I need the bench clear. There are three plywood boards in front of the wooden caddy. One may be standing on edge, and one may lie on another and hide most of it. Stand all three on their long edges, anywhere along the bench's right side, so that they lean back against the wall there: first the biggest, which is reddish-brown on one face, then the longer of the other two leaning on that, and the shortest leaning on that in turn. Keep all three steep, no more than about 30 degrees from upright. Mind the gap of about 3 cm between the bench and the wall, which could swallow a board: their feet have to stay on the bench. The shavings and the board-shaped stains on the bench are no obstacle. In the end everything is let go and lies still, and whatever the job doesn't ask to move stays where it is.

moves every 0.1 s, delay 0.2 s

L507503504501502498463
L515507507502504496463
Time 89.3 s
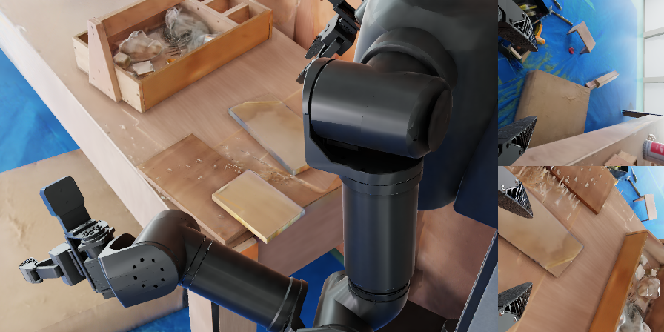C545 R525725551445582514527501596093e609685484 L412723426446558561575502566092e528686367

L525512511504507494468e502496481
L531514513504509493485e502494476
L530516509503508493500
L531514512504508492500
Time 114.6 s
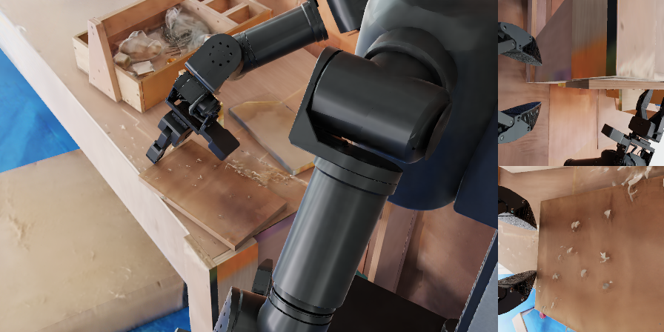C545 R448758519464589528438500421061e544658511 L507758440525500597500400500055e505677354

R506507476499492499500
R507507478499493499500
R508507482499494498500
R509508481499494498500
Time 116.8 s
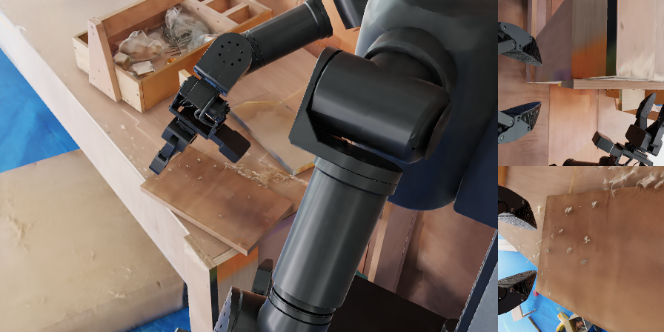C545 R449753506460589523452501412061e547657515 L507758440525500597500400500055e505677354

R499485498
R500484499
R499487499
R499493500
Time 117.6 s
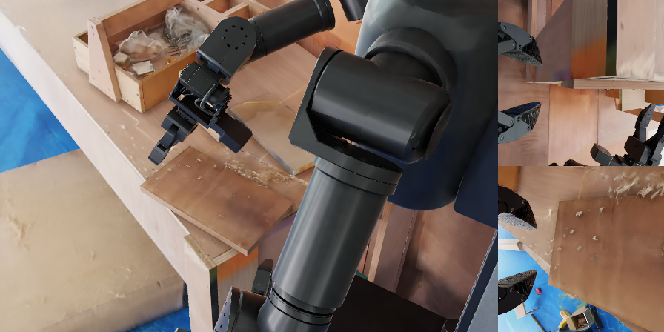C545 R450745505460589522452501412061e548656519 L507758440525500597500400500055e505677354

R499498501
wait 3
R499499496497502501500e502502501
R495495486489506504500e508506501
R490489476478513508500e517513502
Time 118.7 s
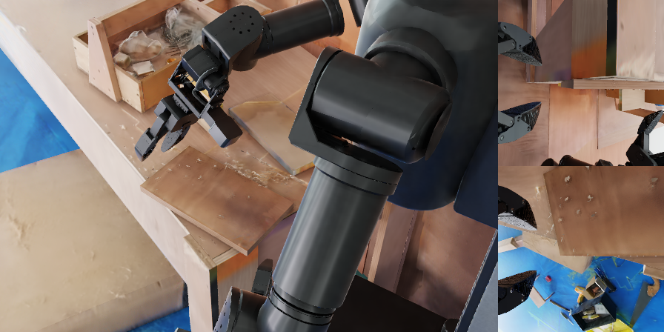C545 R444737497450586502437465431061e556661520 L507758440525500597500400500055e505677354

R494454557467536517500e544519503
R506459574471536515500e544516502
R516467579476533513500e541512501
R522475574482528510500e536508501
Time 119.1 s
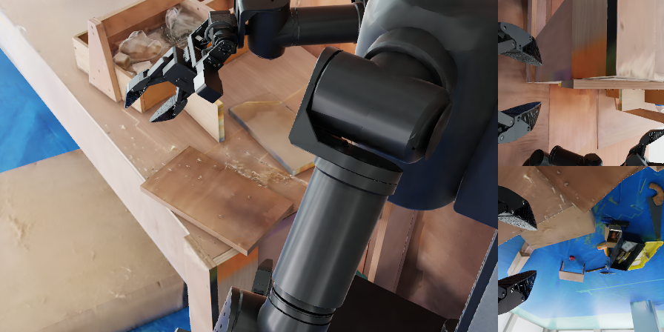C545 R438718513428569493432427493061e571669522 L507758440525500597500400500055e505677354

R523483559488521507500e528505500
R516490535493512504500e517503500
R507497513497505502500e508502499
R502500502
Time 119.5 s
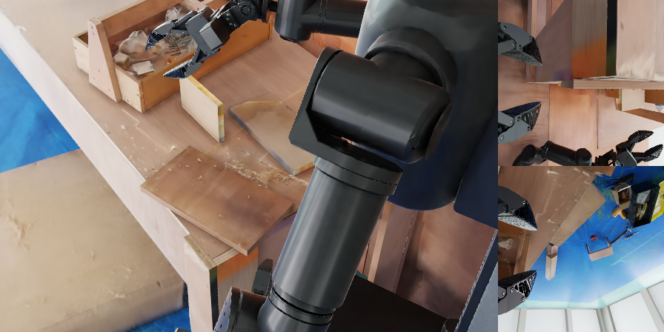C545 R446708539419558506447422533061e584672522 L507758440525500597500400500055e505677354

hold
hold
hold
hold
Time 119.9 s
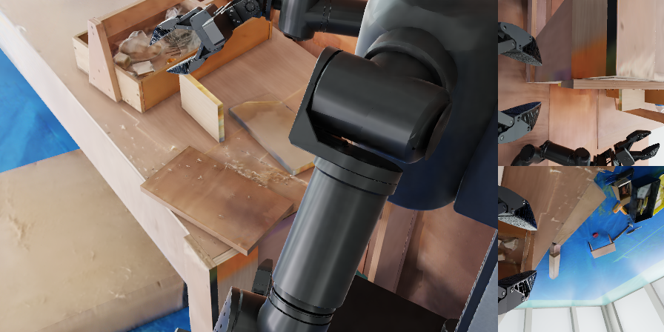C545 R447707541418557507448422536061e586672522 L507758440525500597500400500055e505677354

L495500504500497500478
L491500508500495500478
L486500513500492500483
L484499516501491500494
L486499514501492500500
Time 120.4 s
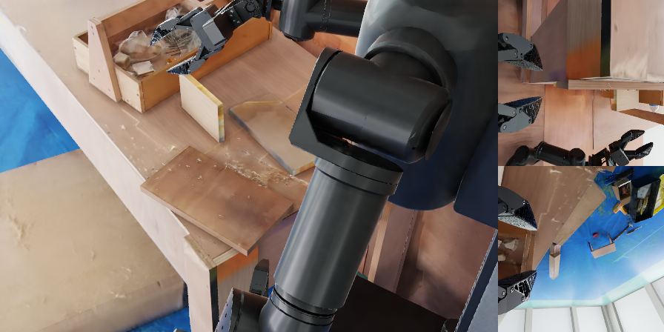C545 R447708541418557507448422536061e586672522 L504758442521501598500400501037e505677354

L489500512500494500500
L492500510500495500500
L494499510500496500500
L496500507
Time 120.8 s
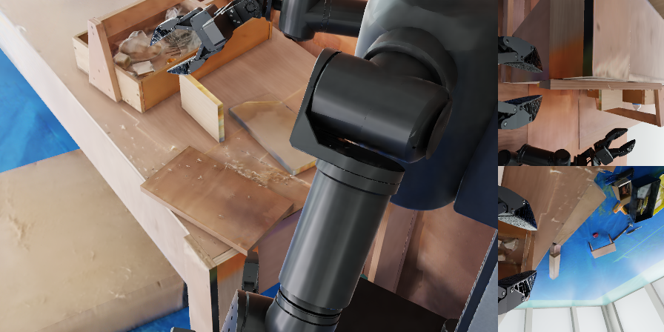C545 R447708541418557507449422536061e586672522 L498758447511500599500400500034e507678355

L497499507
L497499508
L497499508
L498500507
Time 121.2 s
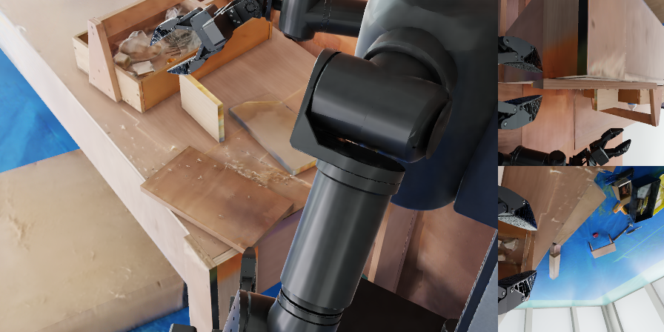C545 R447708541418557507449422536061e586672522 L497758449508501600500400501034e508679355

L498500506
L499500504
L500500502
L500500502
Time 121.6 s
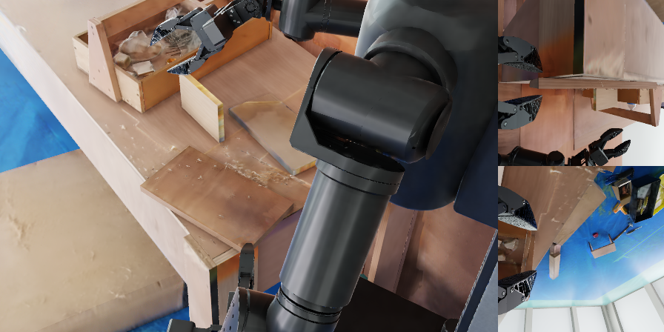C545 R447708541418557507449422536061e586672522 L496758451508500600500400500034e507679357

L500500502
hold
hold
hold
L499500501500500500466
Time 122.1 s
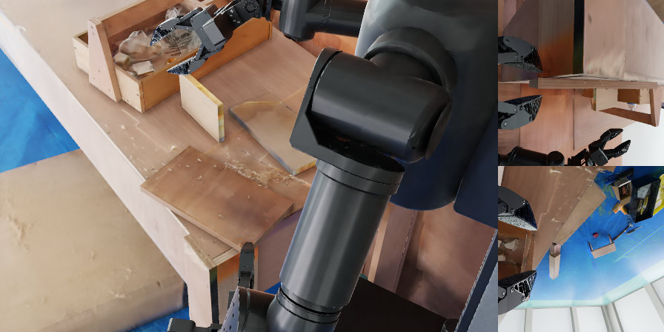C545 R447708541418557507449422536061e586672522 L496758452508500600500400500034e507679357

L498500502500500500466
L499500501500500500475
L500500501501500500484
L500500501501500500483
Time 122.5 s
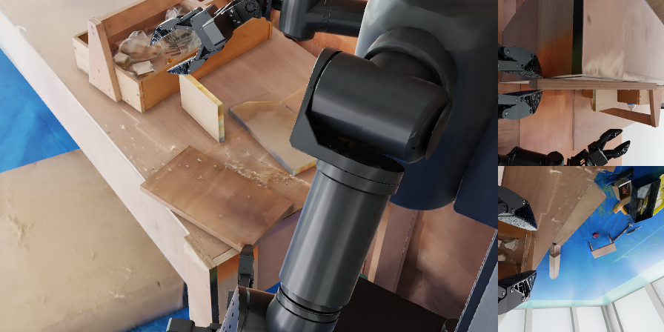C545 R447708541418557507449422536061e586672522 L496758452508500600500400500017e507679357

L500499501500500500483
hold
hold
hold
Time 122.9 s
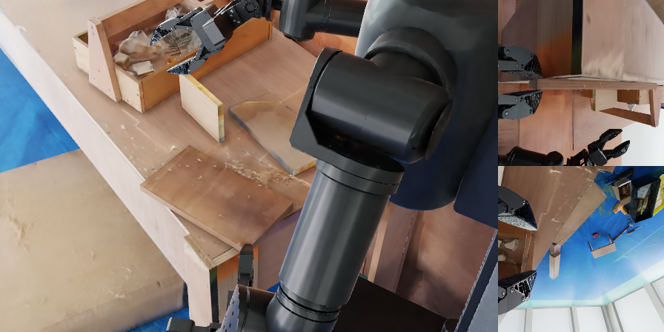C545 R447708541418557507449422536061e586672522 L496758452508500600500400500017e507680358

hold
L502500499500499500490
L505500498500498500490
L510500498500496500490
L514500497500494500490
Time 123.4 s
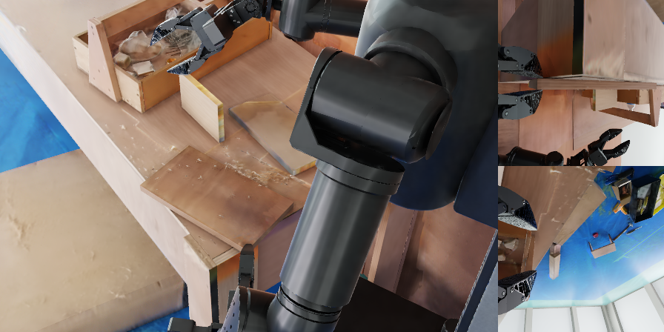C545 R447708541418557507449422536061e586672522 L497758452507500600500400500017e508679357

L519500496500492500490
L522500496500492499490
L516500498500496499490
L514500499500496499490
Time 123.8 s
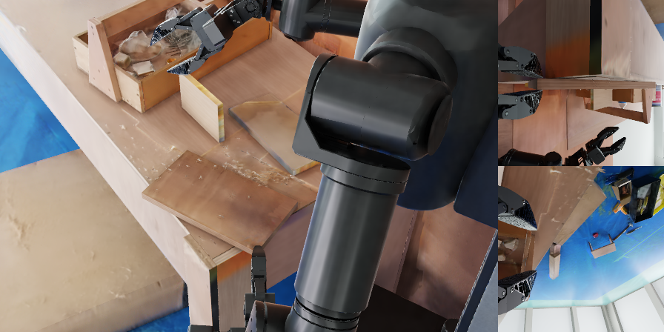C545 R447708541418557507449422536061e586672522 L502758451498500600501400500017e514679353

L512500499500495500490
L515500498500495499490
L510499499
L507499500500497500490
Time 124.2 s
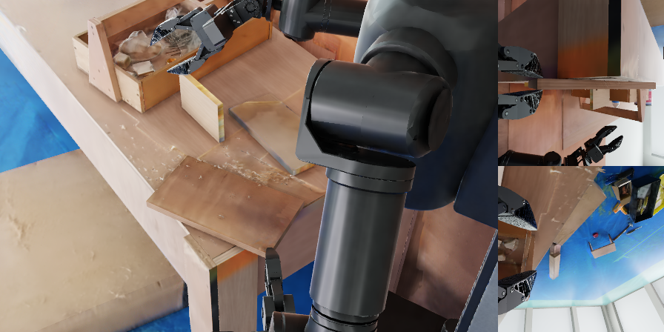C545 R447708541418557507449422536061e586672522 L507758450491500600500400500017e520680350

L506500500500497500490
L509500500500497500490
L508500500500497500490
L508500500
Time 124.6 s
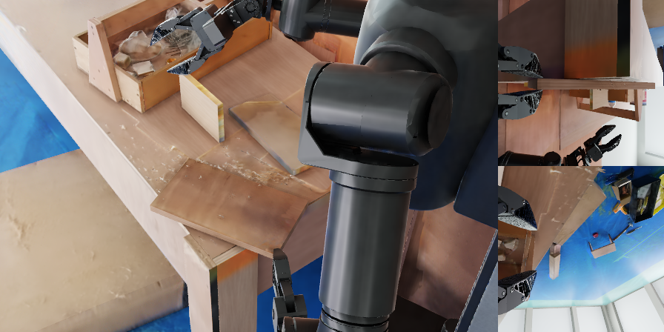C545 R447708541418557507449422536061e586672522 L510758449487500599500400500017e524680349

L507499500500498500490
L504499500
L502500501
hold
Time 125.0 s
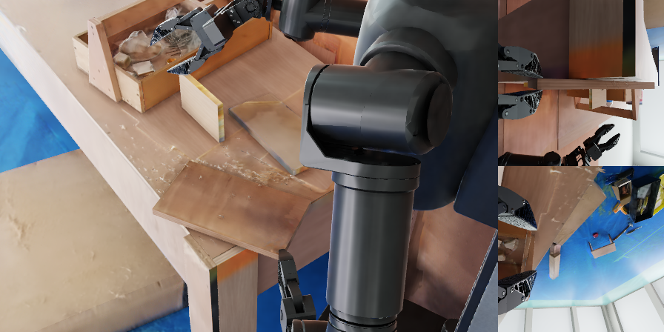C545 R447708541418557507449422536061e586672522 L513758449484500599500400500017e527680348

hold
L500499501500500500527
L500500501500500500527
L500500500500500500524
L500501499500500500510
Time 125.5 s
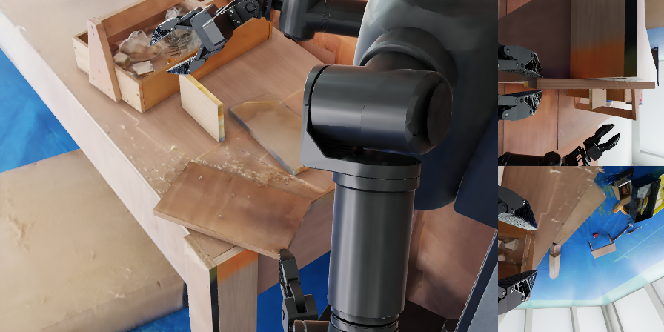C545 R447708541418557507449422536061e586672522 L513758449484500599500400500026e527680348

hold
hold
hold
hold
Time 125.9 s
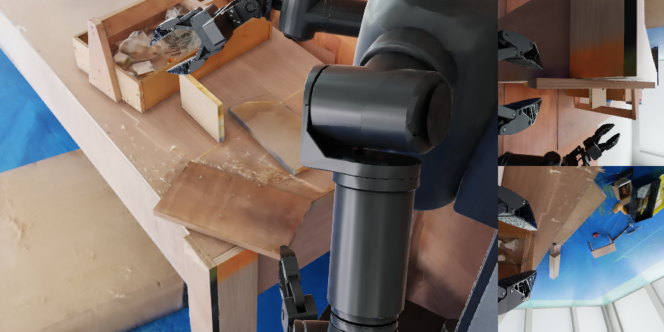C545 R447708541418557507449422536061e586672522 L513758449484500599500400500043e526680349

L500500501
L499500503500501500500
L494500508500508500500
L490500512500514500500
L484500513499515501500
L487501512499514501500
L491501509500512501500
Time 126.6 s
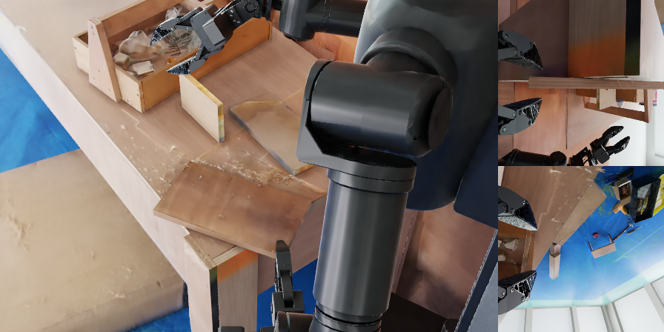C545 R447708541418557507449422536061e586672522 L511758453496499600499400499043e520680351

L492501507500510500500
L494501507499508500500
L495500507500507501500
L496500506500507500500
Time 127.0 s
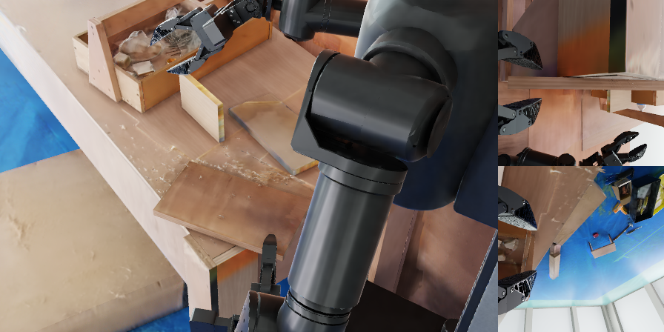C545 R447708541418557507449422536061e586672522 L507758456513500599500400500043e511680357

L497501505500506500500
L497500505500505500500
L499501505500505500500
L499500504500503500500
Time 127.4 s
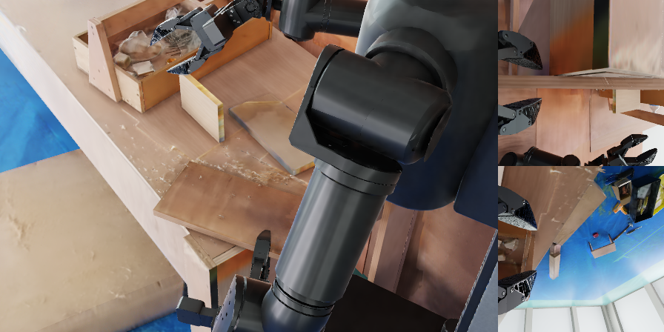C545 R447708541418557507449422536061e586672522 L506758459522500598500400500043e506680362

L500501502
hold
hold
hold
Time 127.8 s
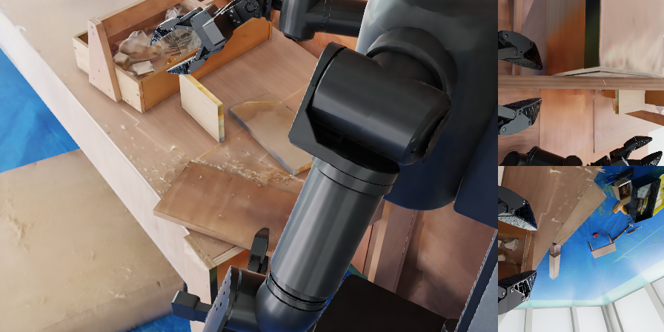C545 R447708541418557507449422536061e586672522 L505758460525500597500400500043e504681365

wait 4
L500500500500500500460
L500500500500500500460
L500500500500500500466
L499499500500500500484
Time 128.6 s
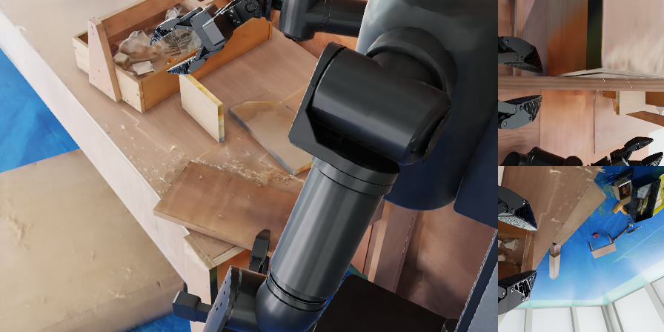C545 R447708541418557507449422536061e586672522 L506758460525500597500400500025e504681365

L500499500500500500483
L500499500500500500483
hold
hold
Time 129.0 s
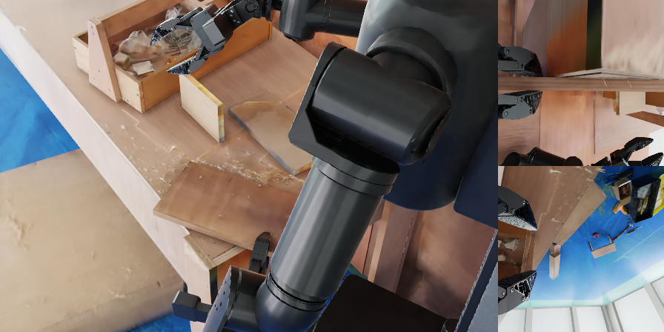C545 R447708541418557507449422536061e586672522 L506758460525500597500400500017e504680364

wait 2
L500498500498500501490
L500496501496500502490
L500489501492500503490
L500485501489500505490
L500480501486500507490
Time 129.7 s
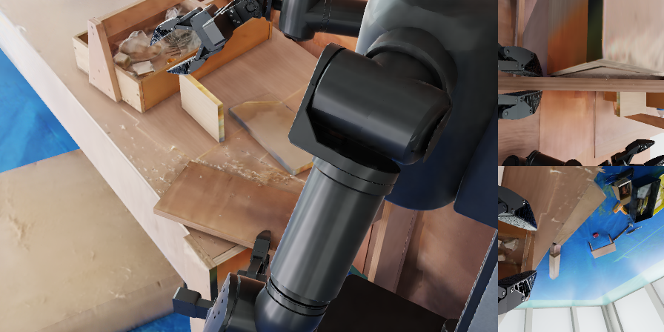C545 R447708541418557507449422536061e586672522 L506757460525505597501400505017e504678359

L501477502484500507490
L502476504483500507490
L502477506484501508490
L503478508484501508490
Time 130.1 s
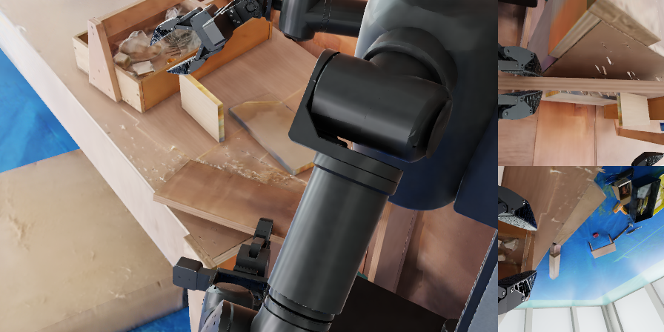C545 R447708541418557507449422536061e586672522 L507750462523528593510404527017e501670344

L504478509484501508490
L504479511484500508490
L505480513484500508490
L505481515483500508490
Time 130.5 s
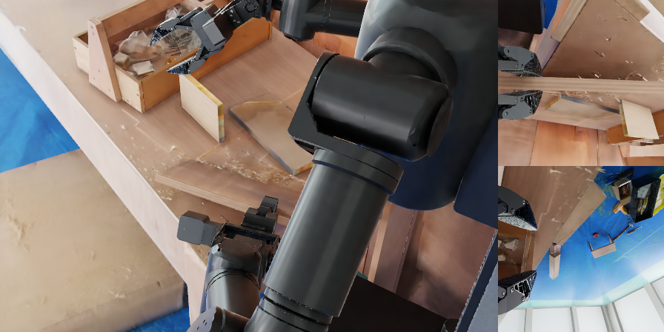C545 R447708541418557507449422536061e586672522 L508743465520553582521416550017e498665338

L505482517484501508490
L506483519484500508490
L506484520484500508490e506526538
L507486521484500507490
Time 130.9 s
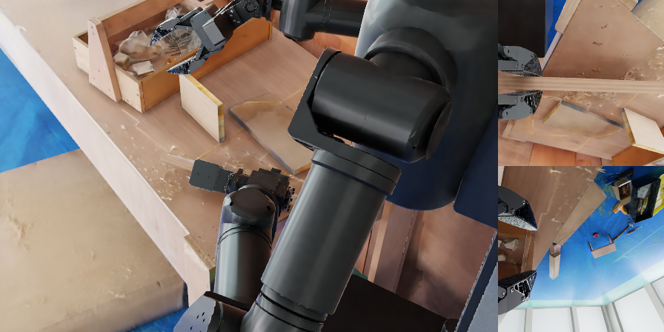C545 R447708541418557507449422536061e586672522 L510736469512575565530435569017e498668344

L507487522484500507490
L508489523485500508490
L508490524485501508490
L508492524485501507490
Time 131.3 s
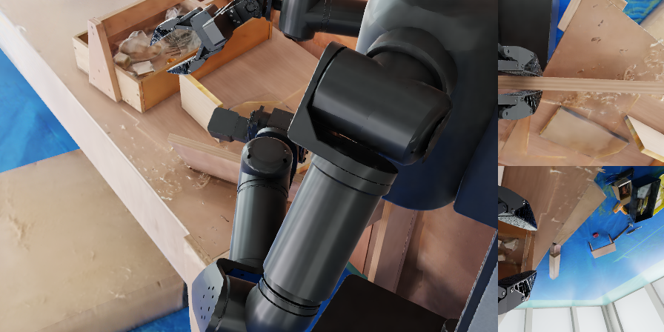C545 R447708541418557507449422536061e586672522 L513732477502591541537461584017e499677366

L507494522487500506490
L505496517490500505490e434457560
L499500509490503508490e446453555
L497501508492502508490
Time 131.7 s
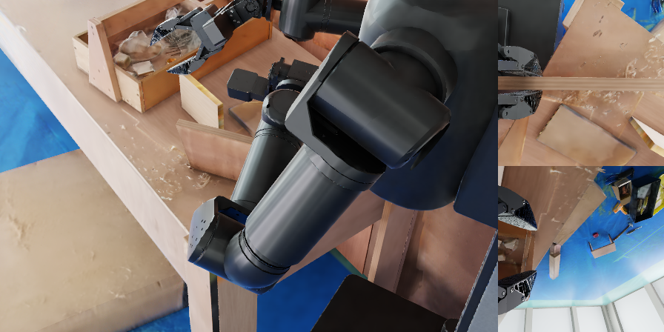C545 R447708541418557507449422536061e586672522 L517729484497597525537478590017e493676387

L498500509494501506490
L499499509494501504490e489473536
L499498508495500504490e492476531
L499498508496500504490
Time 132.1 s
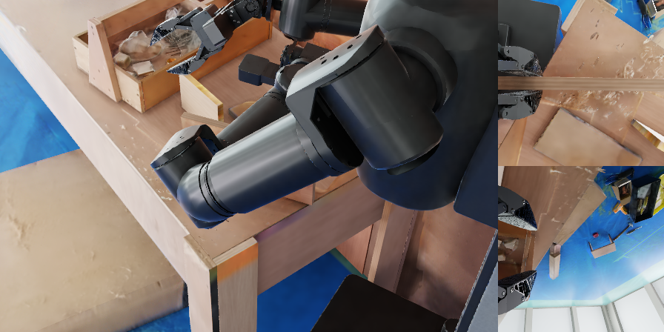C545 R447708541418557507449422536061e586672522 L518729486491599514540491591017e480663404

L500499508495500504490
L499499507497500503490e498480523
L498499504
L496499502
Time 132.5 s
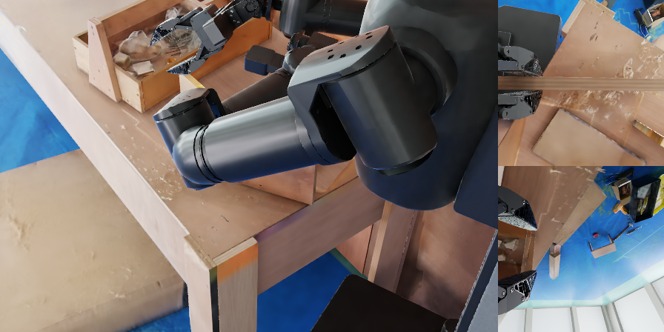C545 R447708541418557507449422536061e586672522 L519729489487599507541499591017e479656414

L498499502
L498499502
L498499502
L498499502
L499499502
hold
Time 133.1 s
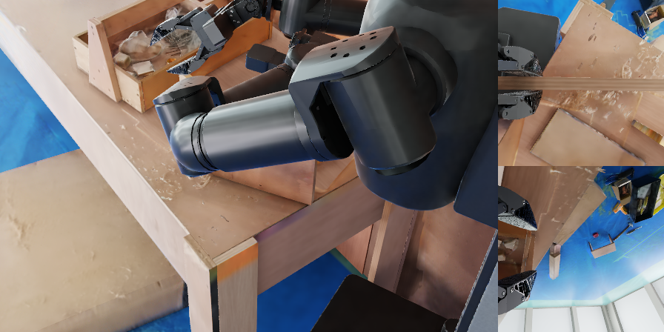C545 R447708541418557507449422536061e586672522 L519729489486599506541500591017e478653417

hold
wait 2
L499500500500500500539
L499500500500500500539
L500500499499500500534
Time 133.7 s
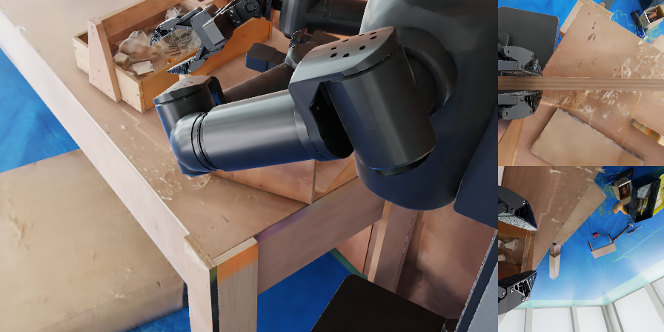C545 R447708541418557507449422536061e586672522 L519729489486599507541500591019e478653417

L501501498499500500516
L501501499499500499505
hold
hold
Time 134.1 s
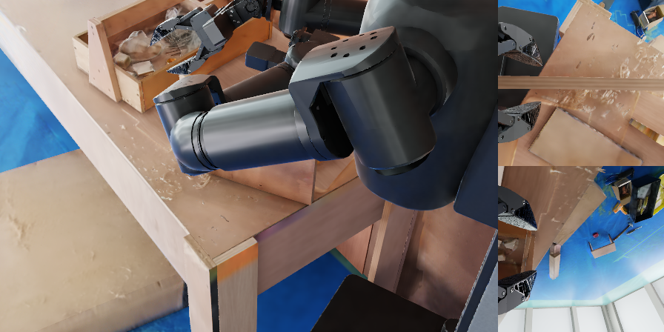C545 R447708541418557507449422536061e586672522 L519729490486599507541500591054e478653417

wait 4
L500496499
L501491499
L503478499503500499500e489482502
L505468499507500498500e483477499
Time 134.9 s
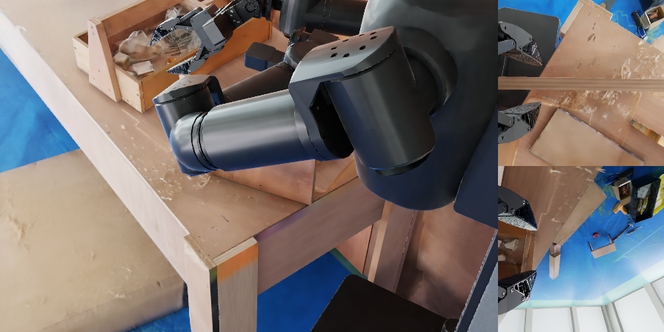C545 R447708541418557507449422536061e586672522 L519728489486599506541500591055e477652417

L503469497512501496500
L505476492515500493500
L503488488516499491500
L505498486517499489500e483500451
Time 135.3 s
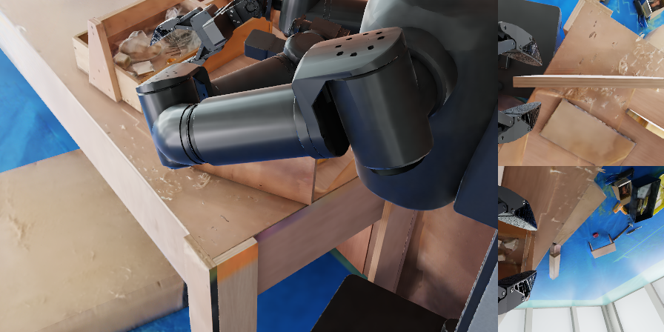C545 R447708541418557507449422536061e586672522 L520718489491598519540487590055e472647412

L503504483516498489500e486501446
L502505481515498490500
L503506481515498489500
L503506481515499489500
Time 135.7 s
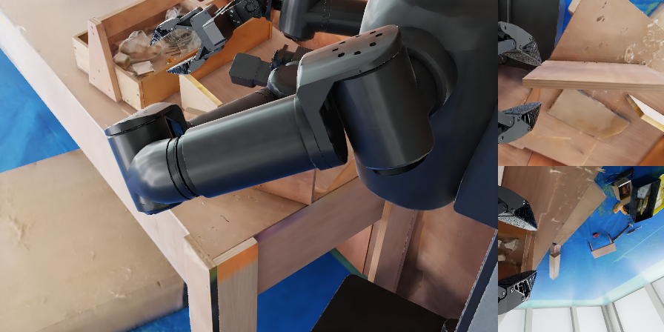C545 R447708541418557507449422536061e586672522 L522716485506589546533455583055e466648389

L502506481515499490500
L502507482515498490500
L503507481514498489500
L503508481514498489500
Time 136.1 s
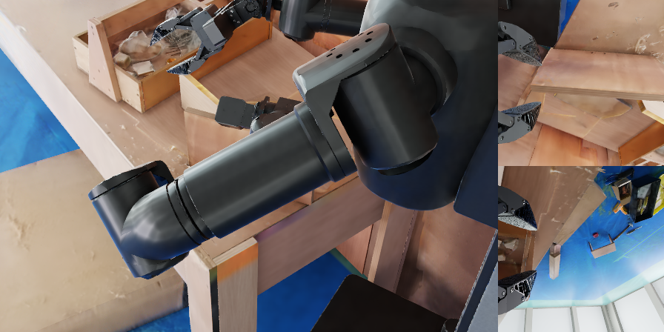C545 R447708541418557507449422536061e586672522 L523716480517575564525434571055e466649369

L501510482515498490500e515498461
L501511482515498491500
L505522485515498494500
L510532487515498497500
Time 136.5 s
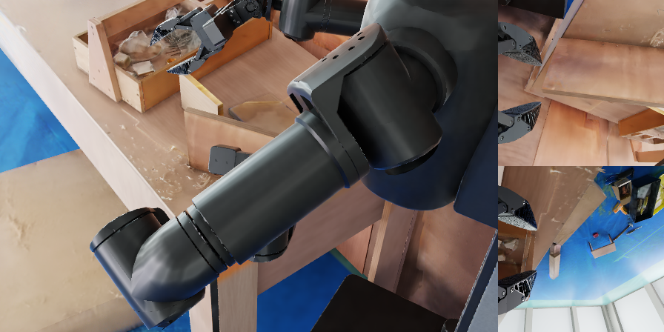C545 R447708541418557507449422536061e586672522 L524717475526554580512416553055e471648353

L513528489508499498500
L513528492506500500500
L514528498511500501500
L518538494510499501500
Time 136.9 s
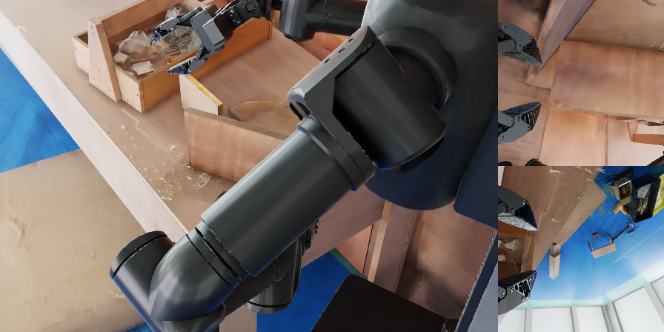C545 R447708541418557507449422536061e586672522 L527726471526537589507407536055e477654350

L514527495506500501500
L516524499506500500500
L517526505509500499500e525528515
L520527504507500499500e526527514
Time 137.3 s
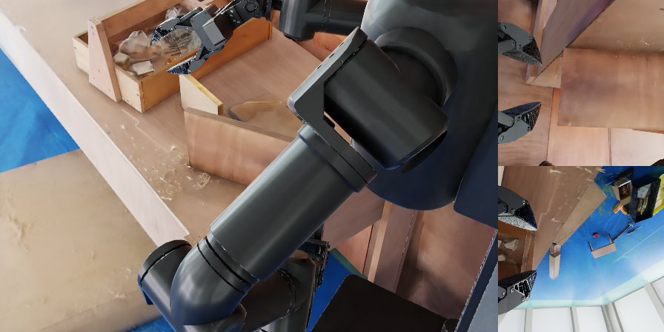C545 R447708541418557507449422536061e586672522 L532737470525524594508403523055e483663355

L519525507506499498500
L521522511507500498500
L518519510505500498500
L515516508504500498500
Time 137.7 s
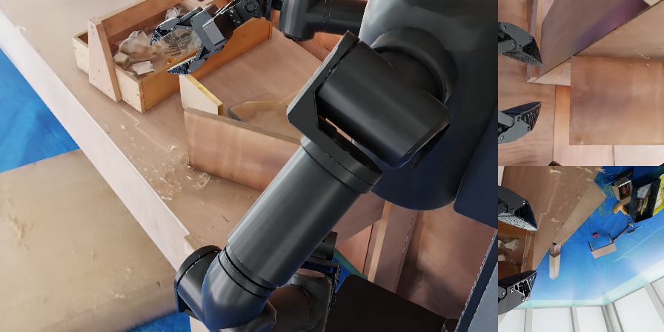C545 R447708541418557507449422536061e586672522 L539746472525513596505401512055e492673361

L513514507504500498500
L513513507504500498500
L511510506503500499500
L509508505
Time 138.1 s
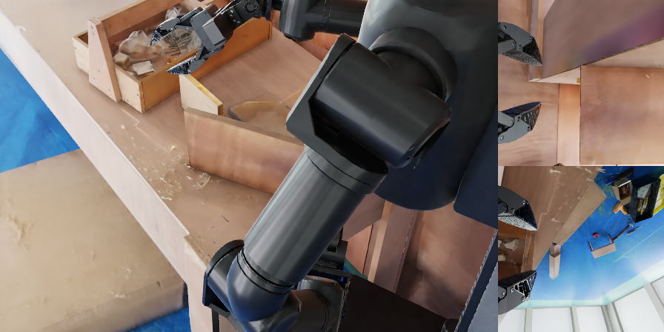C545 R447708541418557507449422536061e586672522 L545753474525506597502400505055e500679368

L506505504501500499500
L505504503502500499500
L505504503
L506505504502500499500
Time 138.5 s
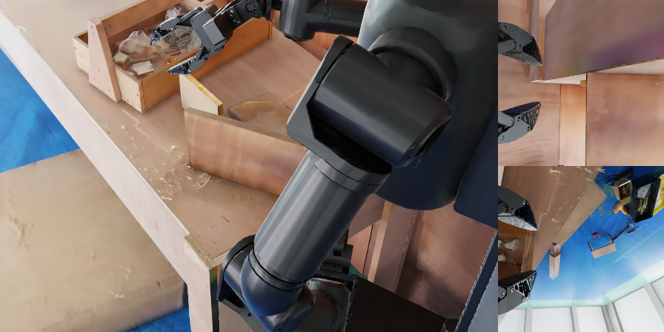C545 R447708541418557507449422536061e586672522 L548756476525503597501400503055e505682373

L506504504
L505505504
L503502502
L501500502
